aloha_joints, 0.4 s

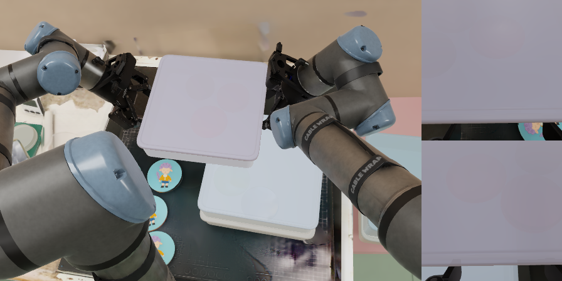R joints -69 -105 -109 -38 121 -59, 560 -34 173, 6 57 -82, 99 -11 0, 87. L joints -62 -107 -96 -90 60 130, 555 240 176, -6 -61 -79, -99 11 -1, 87. Camera 13 -7 987, 49 10 -86, 6 -99 -8
[-1.081, -1.868, -1.683, -1.566, 1.041, 2.277, 1.00, -1.212, -1.840, -1.908, -0.662, 2.108, -1.025, 1.00]

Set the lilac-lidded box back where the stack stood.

[-1.059, -1.932, -1.593, -1.610, 1.047, 2.304, 0.99, -1.176, -1.900, -1.831, -0.658, 2.104, -0.989, 1.00]
